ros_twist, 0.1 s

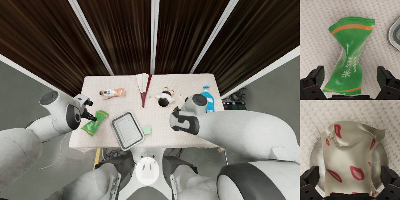R 388 -254 59, 1 -1 -100, -53 -85 1, 85. L 352 374 133, 1 0 -100, -40 -91 0, 74. Camera 182 -19 861, 38 0 -92, 2 -100 1

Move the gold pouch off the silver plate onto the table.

right_twist: {linear: {x: -0.002, y: 0.000, z: -0.005}, angular: {x: 0.00, y: 0.00, z: 0.00}}
right_gripper: {position: 0.085}
left_twist: {linear: {x: 0.000, y: 0.000, z: 0.000}, angular: {x: 0.00, y: 0.00, z: 0.00}}
left_gripper: {position: 0.074}
